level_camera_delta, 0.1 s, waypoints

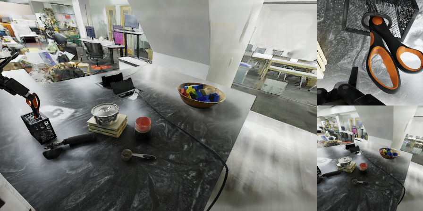R -498 281 446, 15 90 41, -94 0 33, 88. Camera 474, 5 52 85, 100 -9 0

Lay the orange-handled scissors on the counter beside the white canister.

R500501500500500500499
